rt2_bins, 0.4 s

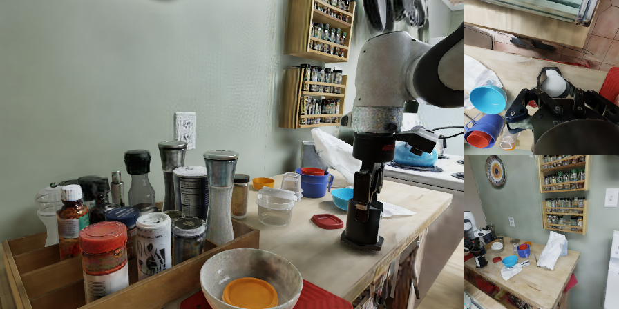R 263 203 74, -2 -1 -100, -17 99 -1, 69. Camera 42 780 292, 73 -66 -19, -66 -75 3

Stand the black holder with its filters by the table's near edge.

0 128 128 128 128 128 128 171
